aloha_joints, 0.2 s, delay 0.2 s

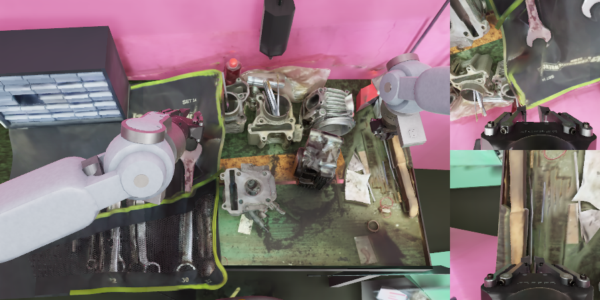R joints -125 -58 47 87 -29 31 -25, 497 -388 11, 8 -22 -97, 0 97 -22, 7. L joints -14 -37 50 -126 60 -29 64, 506 82 203, 65 -23 -72, 34 94 0, 20. Camera 114 51 918, 39 -3 -92, -9 -100 0
[-0.249, -0.642, 0.864, -2.192, 1.040, -0.506, 1.115, 0.19, -2.182, -1.011, 0.814, 1.515, -0.502, 0.539, -0.434, 0.07]

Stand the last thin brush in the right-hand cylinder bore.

[-0.249, -0.642, 0.864, -2.192, 1.040, -0.506, 1.115, 0.19, -2.189, -1.010, 0.817, 1.512, -0.500, 0.536, -0.437, 0.00]
